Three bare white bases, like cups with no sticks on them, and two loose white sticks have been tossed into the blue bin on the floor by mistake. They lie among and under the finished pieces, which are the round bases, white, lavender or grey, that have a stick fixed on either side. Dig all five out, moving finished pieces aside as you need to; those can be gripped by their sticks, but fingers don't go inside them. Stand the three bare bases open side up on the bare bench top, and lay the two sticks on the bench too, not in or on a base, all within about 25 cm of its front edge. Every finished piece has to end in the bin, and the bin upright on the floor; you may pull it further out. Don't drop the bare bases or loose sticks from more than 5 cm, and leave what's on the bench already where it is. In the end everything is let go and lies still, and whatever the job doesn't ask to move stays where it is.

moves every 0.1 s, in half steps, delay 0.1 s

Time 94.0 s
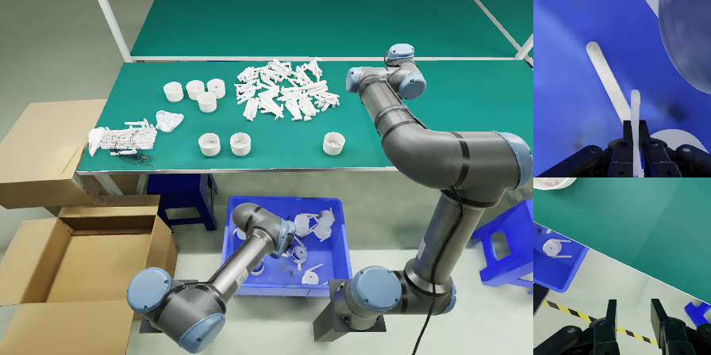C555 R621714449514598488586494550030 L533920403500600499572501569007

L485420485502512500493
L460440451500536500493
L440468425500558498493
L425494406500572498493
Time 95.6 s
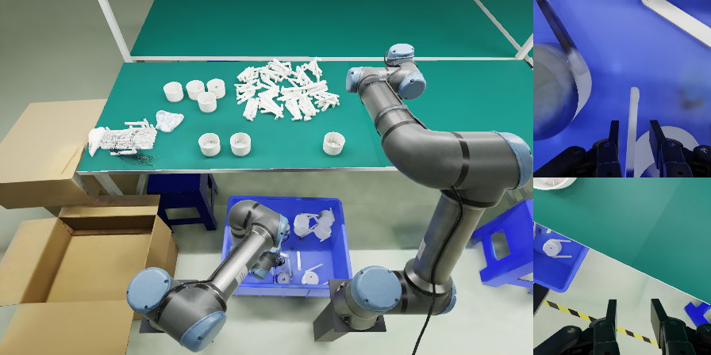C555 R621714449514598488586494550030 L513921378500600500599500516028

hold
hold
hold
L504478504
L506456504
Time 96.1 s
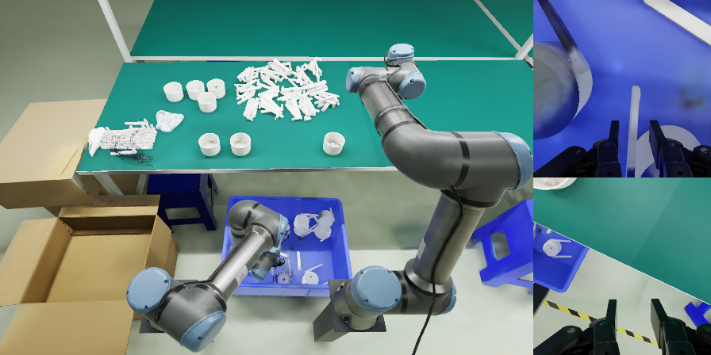C555 R621714449514598488586494550030 L513921378500600500599500516028

L532434527504500500500
L556428547506500500500
L583452569510498503500
L590480576510498503500
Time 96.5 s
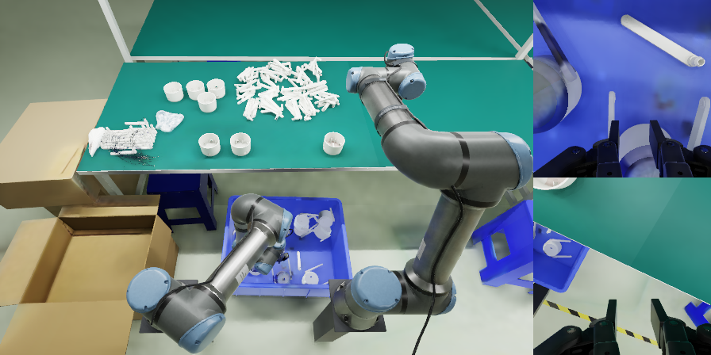C555 R621714449514598488586494550030 L520910383500600502599500516028

L585506569510498503500
L566514556508498501500
L537524533
L522528520
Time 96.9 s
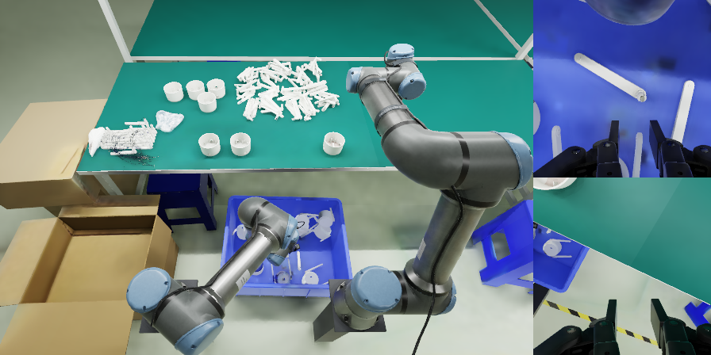C555 R621714449514598488586494550030 L534909396499600508598500517028

L506520502
L502510498
L496502496
hold
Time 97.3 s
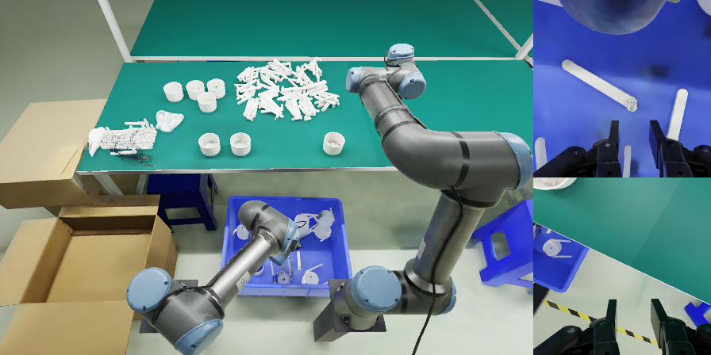C555 R621714449514598488586494550030 L536912398499600509598500517028

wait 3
L500522500
L502542502
L502566506
L502574506
L500570506
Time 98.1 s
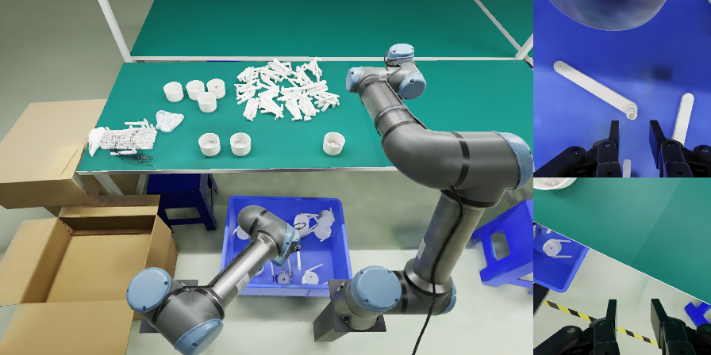C555 R621714449514598488586494550030 L537920398499600509598500517028

L498556504
L498540502
L498532502
L498520500500500502472
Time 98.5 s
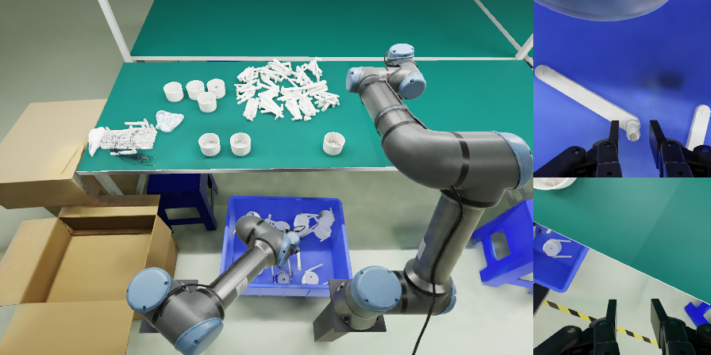C555 R621714449514598488586494550030 L537930399499600509598500517028

L498512500500500502472
L498502500500500500472
L500500500500500500488
L498490496498500500489
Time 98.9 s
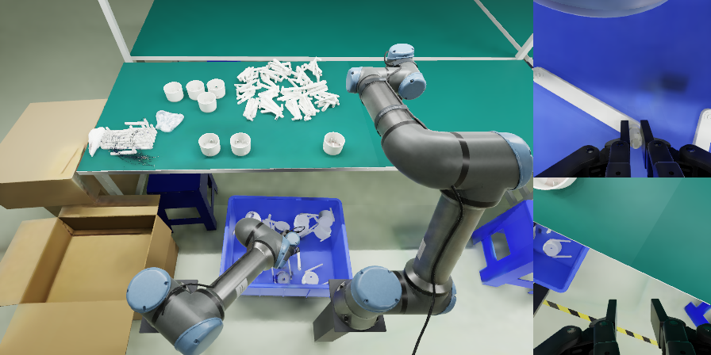C555 R621714449514598488586494550030 L536932399498600509598501517011

L502490502500500498489
L498490498
L504496504
L502498502
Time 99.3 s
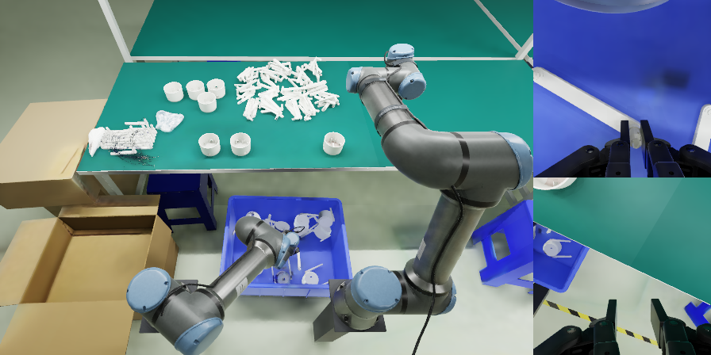C555 R621714449514598488586494550030 L536930399498600509598500517011

L502498502
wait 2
L500476502
L500456500
L502414502
L502390502
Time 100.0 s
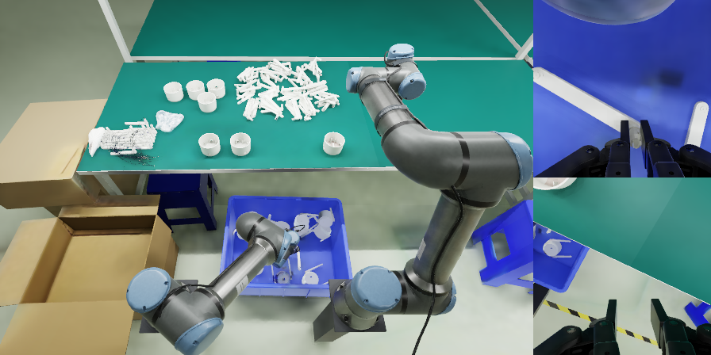C555 R621714449514598488586494550030 L536925399498600509598500517011

L504360502
L506352502
L506344502
L508344501
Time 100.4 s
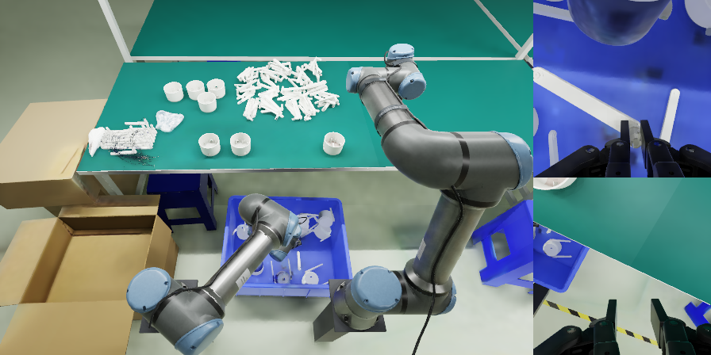C555 R621714449514598488586494550030 L536900399498600509598500517011

L508344501
L508344501
L506346500
L506346500
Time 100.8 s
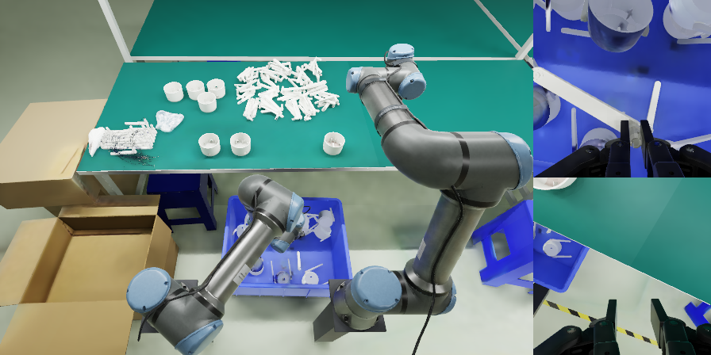C555 R621714449514598488586494550030 L537871399499600509598500517011

L508346501
L508344501
L506344500
L506344500
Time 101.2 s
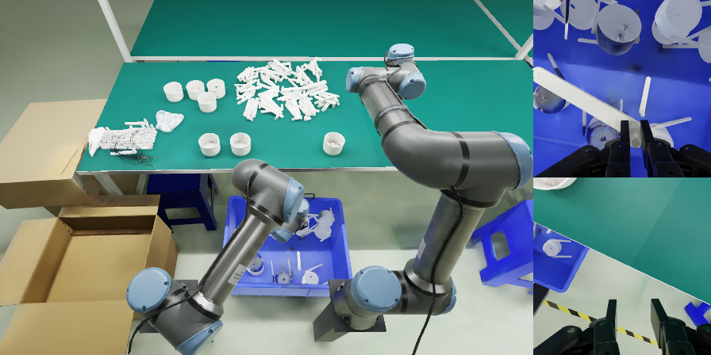C555 R621714449514598488586494550030 L538843400499600509598500517011

L506346500
L506346498
L506346498
L506344498
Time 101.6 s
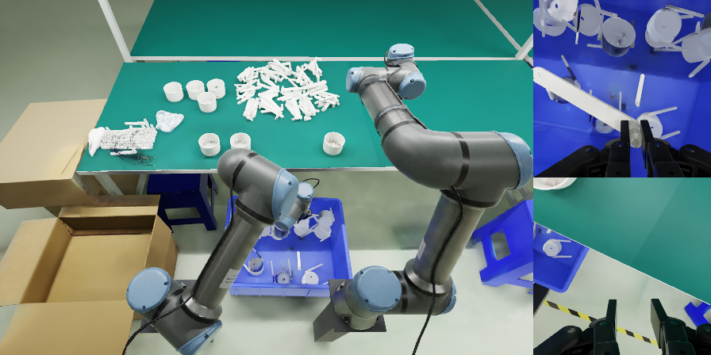C555 R621714449514598488586494550030 L539814400499600509598500517011

L506344500
L506346500
L506346500
L506346502
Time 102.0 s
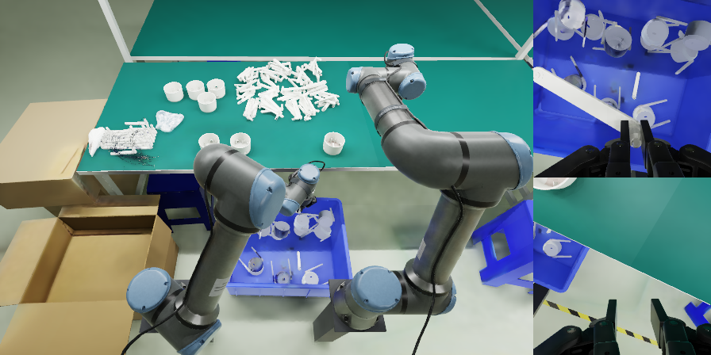C555 R621714449514598488586494550030 L540785400499600509598500517011

L508346519
L507350535
L506370571
L506388597
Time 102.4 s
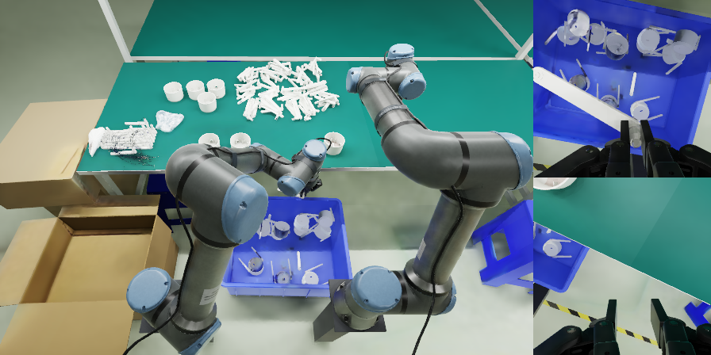C555 R621714449514598488586494550030 L542758404499600509598500517011

L507428629
L505458641
L504490653
L504502653
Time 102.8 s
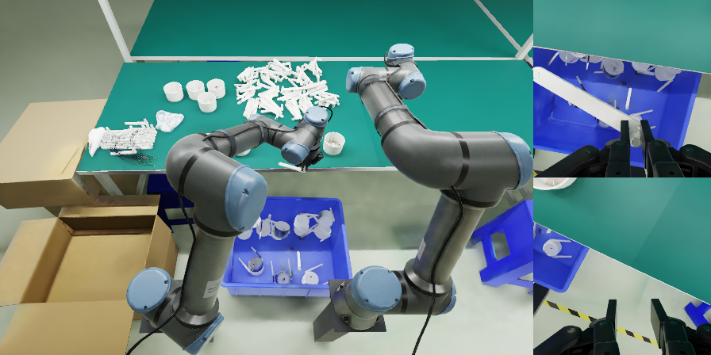C555 R621714449514598488586494550030 L543744427499600509598500517011

L502510643
L501510631
L501518604
L501526584
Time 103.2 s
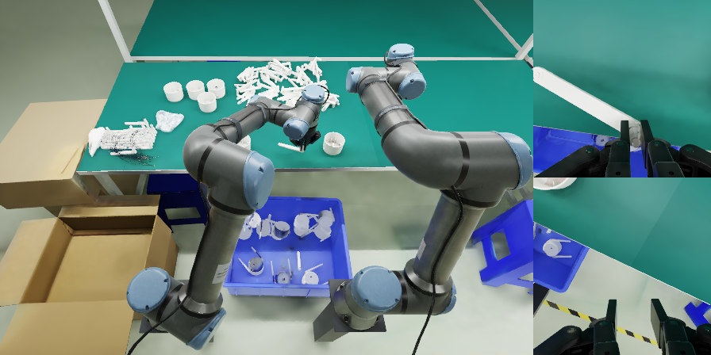C555 R621714449514598488586494550030 L543745453499600509598500517011

L500534548
L500534526
L501524508
L502512504
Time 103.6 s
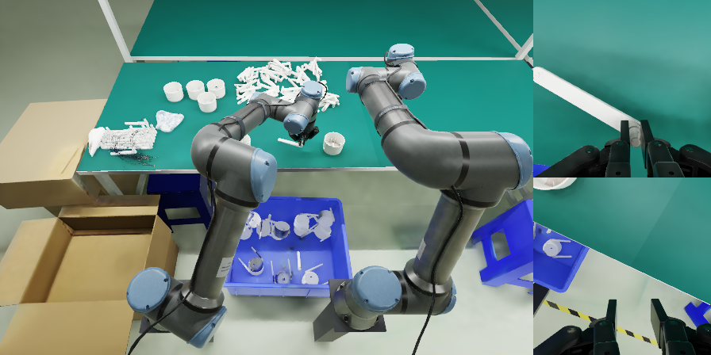C555 R621714449514598488586494550030 L543750462499600509598500517011

hold
hold
hold
hold
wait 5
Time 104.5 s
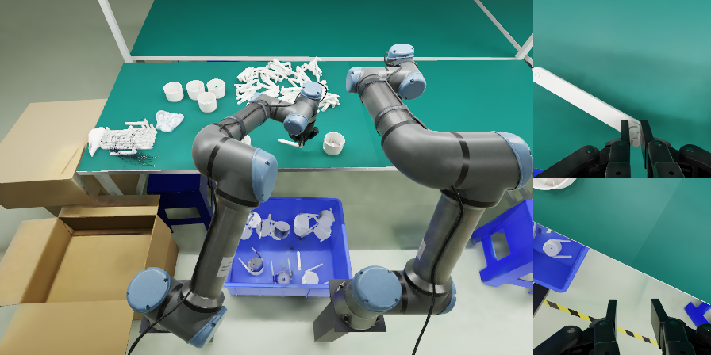C555 R621714449514598488586494550030 L544751462499600509598500517011

L500514500
L498530500
L498538498
L498536498
L500528500
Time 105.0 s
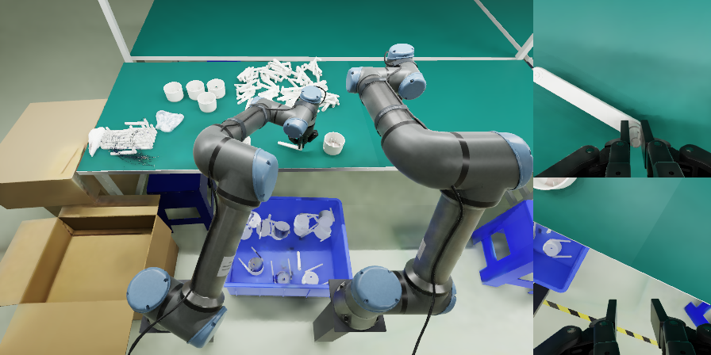C555 R621714449514598488586494550030 L543756462499600509598500517011

L500524500
L500514500500500500519
L500510500500500500519
L500504500500500500519
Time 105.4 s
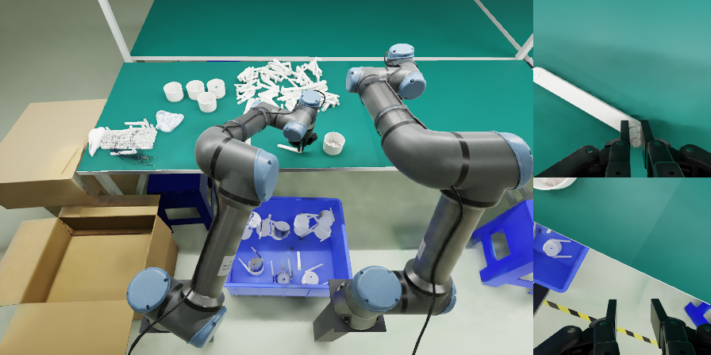C555 R621714449514598488586494550030 L543759462499600509598500517015

L500502500500500500510
hold
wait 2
L500476498
L500452496
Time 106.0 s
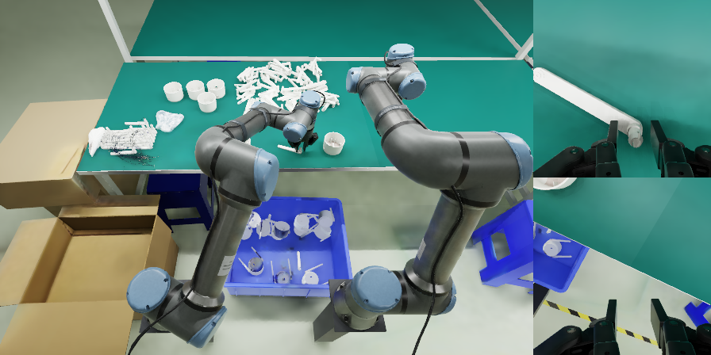C555 R621714449514598488586494550030 L543760462498600509598500517030

L503428468500498500500
L505420444500494500500
L507440394498488500500
L507462366498482500500
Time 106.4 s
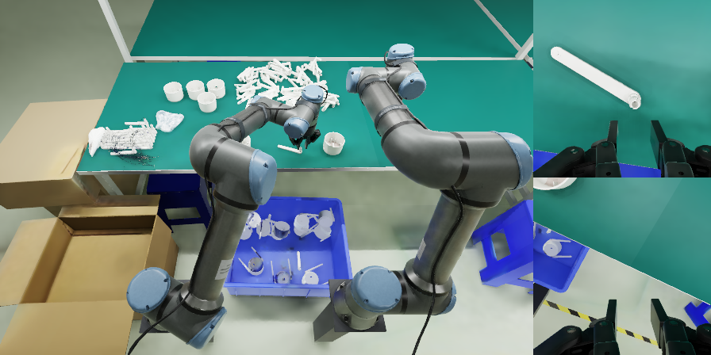C555 R621714449514598488586494550030 L544749455498600508598500520030

L509480344498480500500
L509482344500480498500
L509506346500480498500
L508526348500478498500
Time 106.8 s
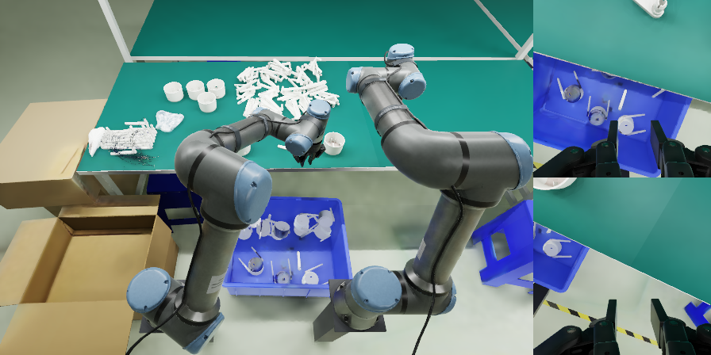C555 R621714449514598488586494550030 L545745427498600507595500532030

L511568368498474498500
L509594384498472498500
L509628416498474498500
L507644434498476500500
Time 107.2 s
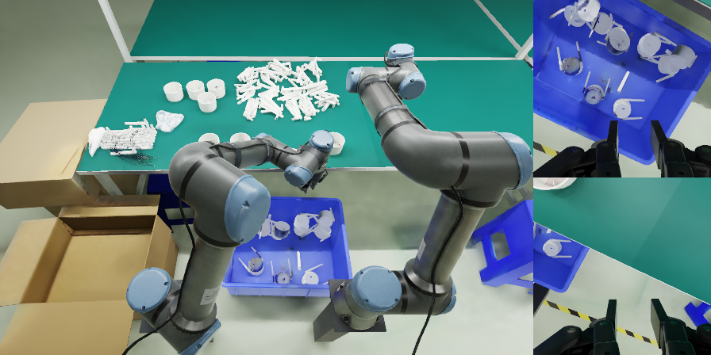C555 R621714449514598488586494550030 L547758403498600506588499547030

L507656460498480500500
L509656469498480500500
L506658474498480498500
L506658474498480498500
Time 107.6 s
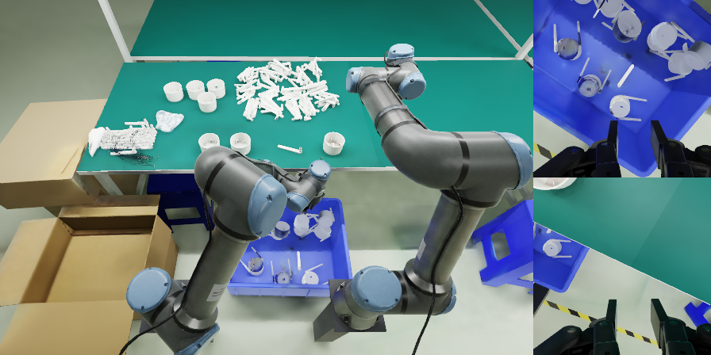C555 R621714449514598488586494550030 L549786395498600504581499558030

L504660474496480500500
L506658474496480500500
L508658475498480500500
L508658475500480498500
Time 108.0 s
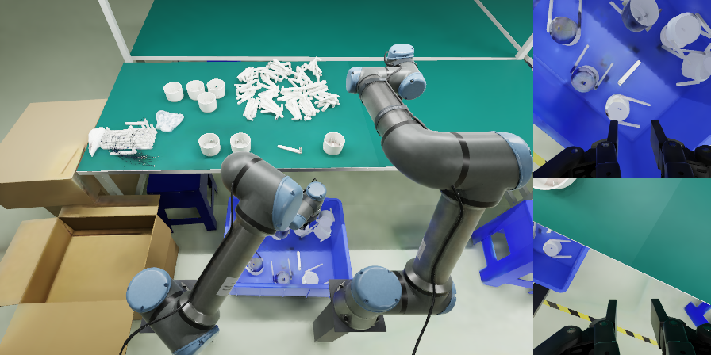C555 R621714449514598488586494550030 L550816391498600502573500569030

L508658475498482500500
L506658476498480498500
L508658477498480500500
L506658474498480498500
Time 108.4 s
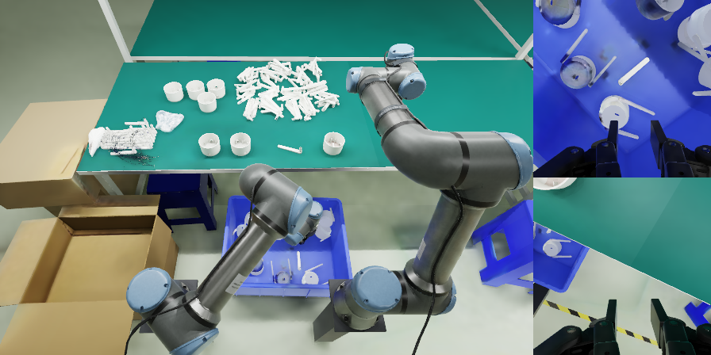C555 R621714449514598488586494550030 L551845386499600501564500577030

L506658476498482500500
L504658478498480498500
L505658484498484500500
L503660486498488500500
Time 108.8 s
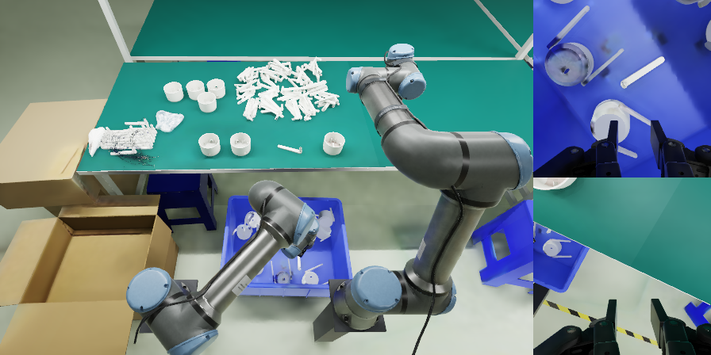C555 R621714449514598488586494550030 L552874382500600500553500585030

L503648490
L499638490
L500610494
L498594496
